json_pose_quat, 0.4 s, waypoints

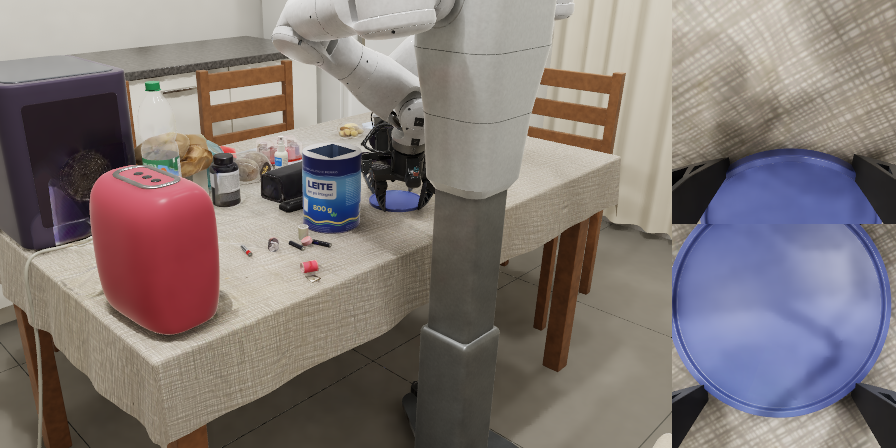R 373 -219 13, -21 14 -97, 57 82 -1, 89. L 275 -150 12, 21 -15 -97, 58 82 0, 89. Camera -684 958 577, 67 -63 -39, -68 -73 0
{"right": {"position": [0.373, -0.219, 0.013], "rotation": [0.124, -0.297, -0.946, -0.035], "gripper": 0.089}, "left": {"position": [0.275, -0.150, 0.012], "rotation": [0.123, 0.301, 0.945, -0.039], "gripper": 0.089}}

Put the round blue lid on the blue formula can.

{"right": {"position": [0.373, -0.219, 0.012], "rotation": [0.122, -0.299, -0.946, -0.039], "gripper": 0.062}, "left": {"position": [0.273, -0.149, 0.012], "rotation": [0.127, 0.300, 0.945, -0.040], "gripper": 0.062}}
